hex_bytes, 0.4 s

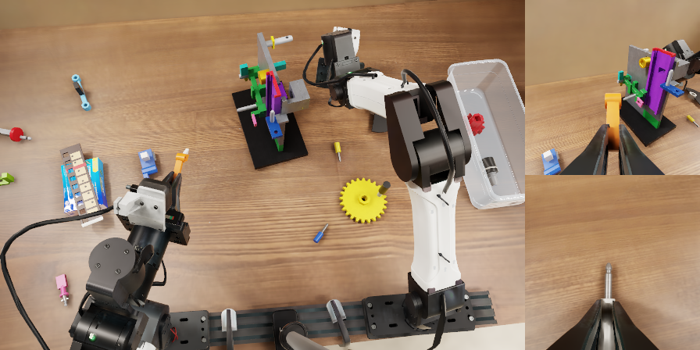R 175 876 626, 9 71 70, 99 1 -14, 10. L -145 646 248, 25 14 96, 97 -1 -25, 9. Camera 891, -1 93 37, 100 1 0

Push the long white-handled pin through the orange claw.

8D97F06FD800800800FFF800800800800800800FFF
